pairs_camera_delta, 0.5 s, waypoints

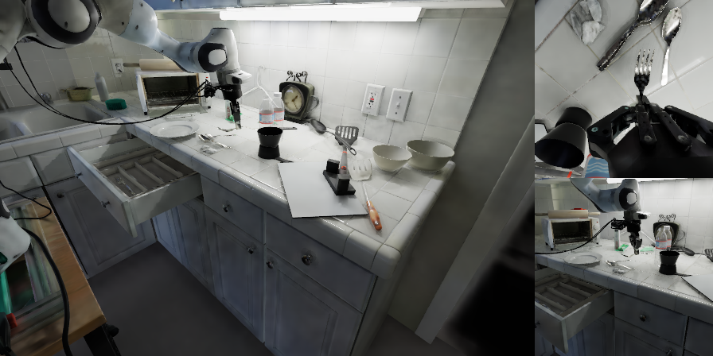R -119 -213 1065, 12 84 52, -19 -50 85, 6. Camera 419, 1 -86 -51

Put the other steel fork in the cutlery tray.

position x=-175 y=-28 z=+19 rotation rx=+0.3 ry=-8.7 rz=-5.1 grip=-6
